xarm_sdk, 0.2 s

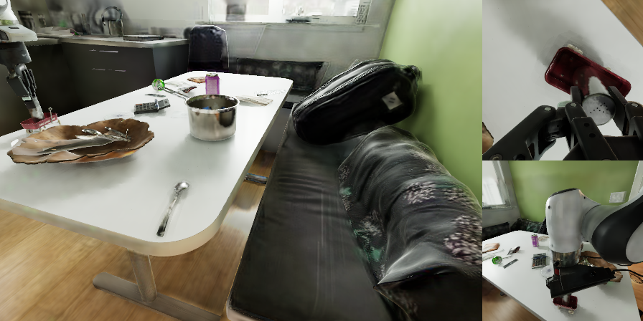R 391 424 94, 0 0 -100, 42 91 0, 32. Camera 262 -514 319, 67 55 -50, 65 -76 3
arm.set_servo_cartesian([391.1, 423.9, 93.8, 179.8, 0.1, 155.5])
arm.set_gripper_position(306)

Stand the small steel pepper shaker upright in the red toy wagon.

arm.set_servo_cartesian([391.3, 424.1, 93.5, 179.9, 0.0, 155.5])
arm.set_gripper_position(54)
